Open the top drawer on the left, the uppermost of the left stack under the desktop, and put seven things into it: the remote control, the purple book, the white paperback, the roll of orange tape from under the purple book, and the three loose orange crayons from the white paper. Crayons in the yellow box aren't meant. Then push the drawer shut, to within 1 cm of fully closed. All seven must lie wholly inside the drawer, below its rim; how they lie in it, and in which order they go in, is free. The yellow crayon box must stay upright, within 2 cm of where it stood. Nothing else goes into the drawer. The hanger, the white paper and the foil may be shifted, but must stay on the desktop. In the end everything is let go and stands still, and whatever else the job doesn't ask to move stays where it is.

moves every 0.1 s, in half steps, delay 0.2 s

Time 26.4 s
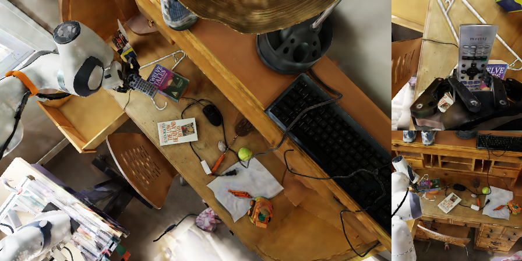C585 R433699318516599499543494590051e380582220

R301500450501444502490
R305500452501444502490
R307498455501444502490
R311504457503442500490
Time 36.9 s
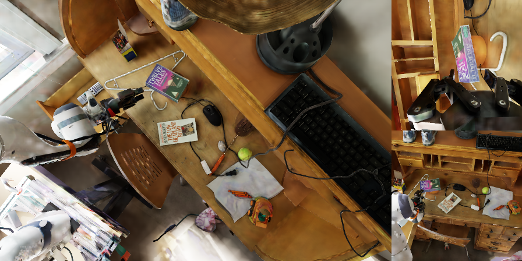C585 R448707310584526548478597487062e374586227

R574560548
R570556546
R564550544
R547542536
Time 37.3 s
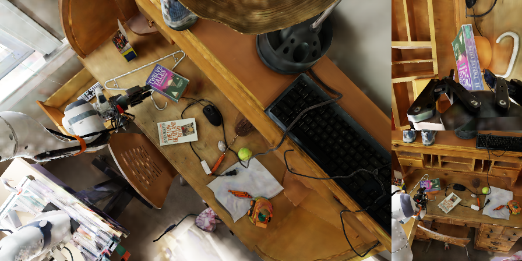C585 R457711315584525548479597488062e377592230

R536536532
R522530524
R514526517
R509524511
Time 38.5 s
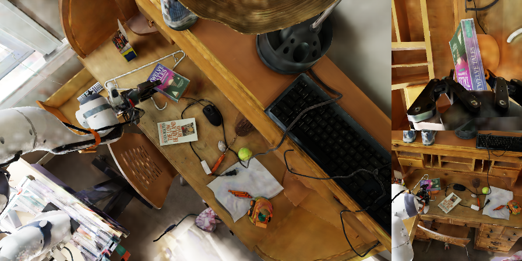C585 R464714321584526549477597488061e381598233

R500484497496500498460
R500484497497500500460
R500486497497500500465
R498492494497500500466
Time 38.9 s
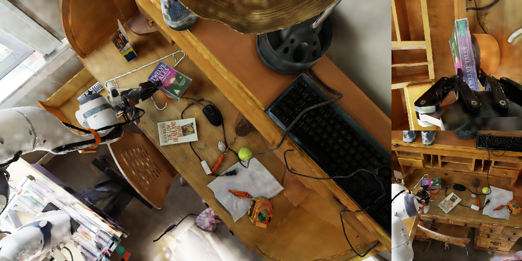C585 R464713321583526549477597488034e381598232

R498500491498500501467
R497504490498500501468
R497504490498502501468
R497504490
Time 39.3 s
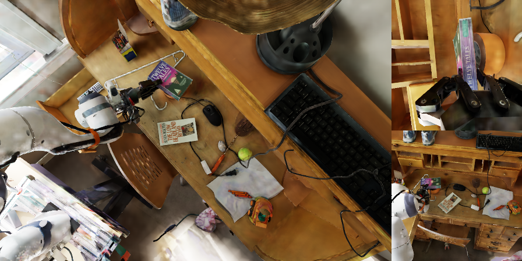C585 R465711322583525549478597487031e381597232

R498504491
R497504493
R498506494
R496490495
R496476495
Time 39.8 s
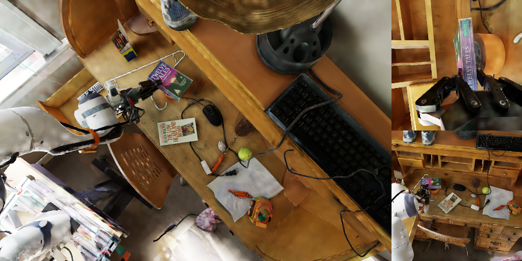C585 R465711321583525549478597487031e381596232

R487462493
R481450492
R478448495
R479448499
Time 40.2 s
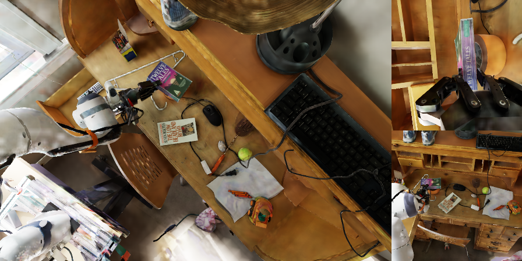C585 R464710320583527548477596486031e380594231

R485454507503498495490
R492460512503498495490
R497466515503498495490
R499468518504498492490
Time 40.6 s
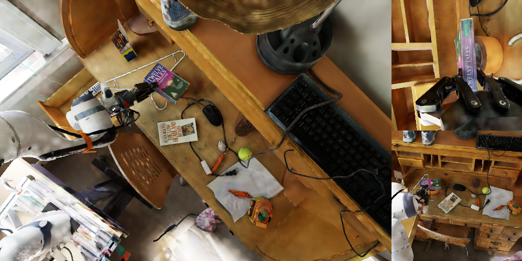C585 R461707317583529548475596485030e379590228

R501470520504498492490
R502470522504498492490
R502472519504500492490
R505476516504500492490
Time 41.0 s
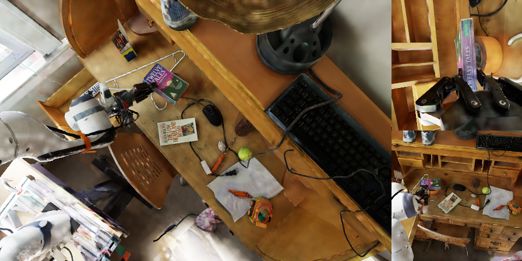C585 R461706317583529548475596485030e379589228

R506486511503500495490
R507496505
R507502502
R506504501
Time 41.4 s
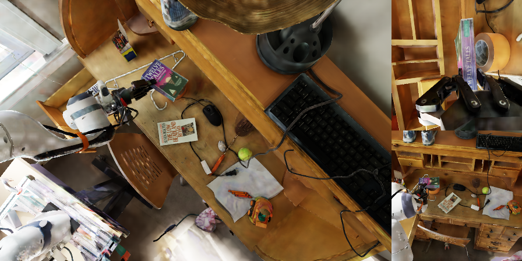C585 R460703319583527549477596486030e378588227

R503504503
R501504504
R501506504
R500506503
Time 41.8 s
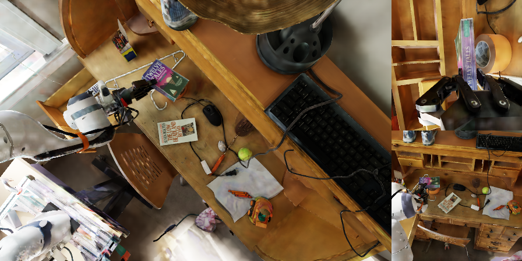C585 R461702319583526549478597487030e378588227

R501506502
R501506502
R501504502
hold
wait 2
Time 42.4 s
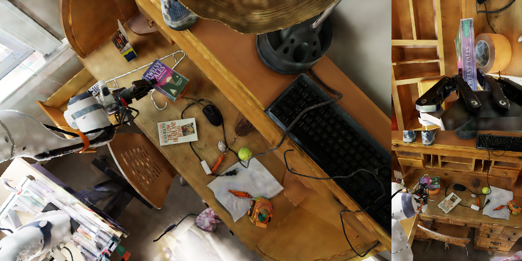C585 R461703319583526549478597486030e378589228

hold
R484496493498500501490
R466490486494502502490
R431480471491502505490
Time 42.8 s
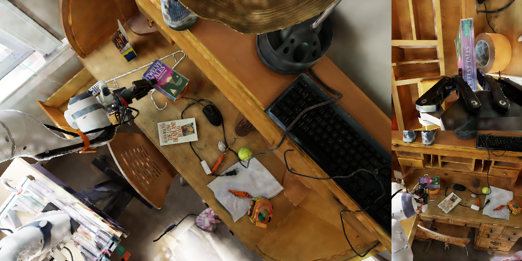C585 R461703319583526549478597487030e377589228

R400470455487502506490
R361458442479500506490
R334448434475500507490
R315448433473500509490
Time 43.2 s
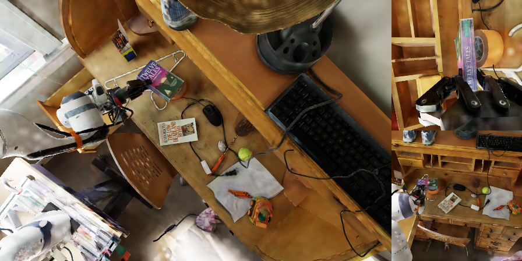C585 R451703318583530546474595485030e372585226

R304452435472500510490
R305456436472500510490
R309458438472500507490
R315458439471500505490
